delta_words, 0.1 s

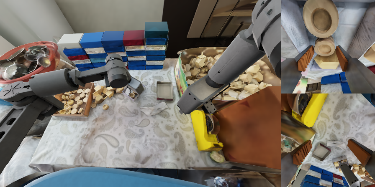R 163 341 137, -1 100 -1, -85 -1 -53, 68. L -59 509 321, 15 97 20, -79 0 61, 41. Base. Head 7 60. Camera 541, -5 87 50, 100 5 0

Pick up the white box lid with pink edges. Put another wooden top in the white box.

R right 0 tipaway 0 L right 1 up 18 away 1 tipaway 0 open 1 B500500500 E500500
